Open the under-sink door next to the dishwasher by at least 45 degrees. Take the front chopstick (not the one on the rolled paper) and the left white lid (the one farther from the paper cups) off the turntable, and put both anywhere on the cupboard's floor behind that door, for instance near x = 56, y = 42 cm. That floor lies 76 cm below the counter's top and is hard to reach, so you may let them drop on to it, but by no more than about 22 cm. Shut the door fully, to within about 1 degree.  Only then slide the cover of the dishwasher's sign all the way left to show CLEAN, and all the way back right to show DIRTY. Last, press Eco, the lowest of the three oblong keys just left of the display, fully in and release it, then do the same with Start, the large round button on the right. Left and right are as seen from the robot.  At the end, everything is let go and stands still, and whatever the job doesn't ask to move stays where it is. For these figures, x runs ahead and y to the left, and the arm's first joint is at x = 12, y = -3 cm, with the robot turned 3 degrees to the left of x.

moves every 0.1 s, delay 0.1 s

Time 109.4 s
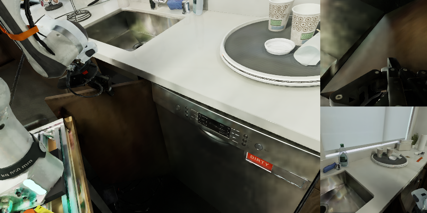C543 R424633419533594508413528541000e397474360

R498504520503504496500
R499504527505505494500
R500504533506505492500
R501504538508506491500
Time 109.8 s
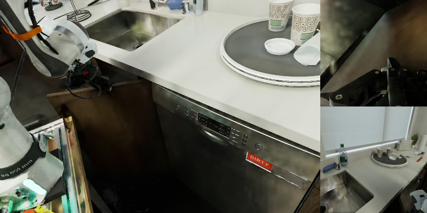C543 R424634421536593509415528545000e397476363

R503505542509506490500
R505506543510507490500
R507507543510507490500
R510508541510507490500
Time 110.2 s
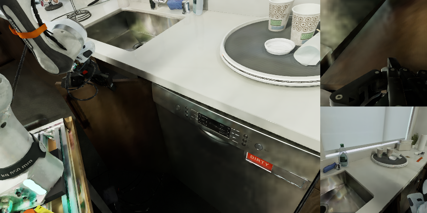C543 R424634429543590513420530552000e397477367

R511509539510506490500
R513509536510506491500
R514508534510506491500
R514506531509505492500
